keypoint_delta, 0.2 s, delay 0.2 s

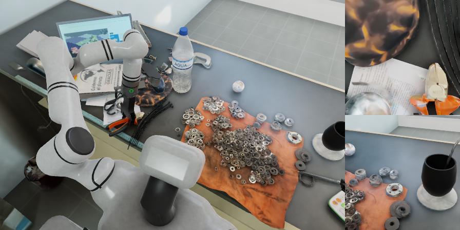R 496 590 216, 8 58 81, 99 3 -12, 62. L -183 695 514, -22 97 -14, 54 0 -84, 39. Camera 711, 0 79 61, 100 1 0

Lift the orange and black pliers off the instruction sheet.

L503459492480501532523501466
